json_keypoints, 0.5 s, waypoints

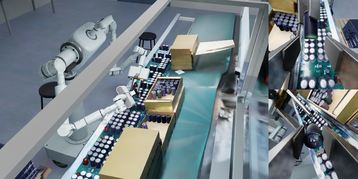R 392 -65 263, -1 87 -49, 68 -36 -64, 34. L 381 12 260, 1 -78 -63, -100 -1 0, 47. Camera 928 -1468 1339, -29 77 -56, 94 35 0
{"right": {"points": [393.1, -169.2, 322.0, 373.9, -55.2, 280.0, 410.5, -74.6, 245.4]}, "left": {"points": [379.9, 105.2, 335.8, 347.7, 11.7, 260.0, 414.7, 12.5, 260.2]}}

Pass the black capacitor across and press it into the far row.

{"right": {"points": [388.2, -176.5, 274.3, 372.9, -55.5, 270.8, 402.2, -60.7, 238.7]}, "left": {"points": [379.0, 107.6, 298.4, 346.7, -3.6, 252.3, 414.3, -2.6, 251.9]}}
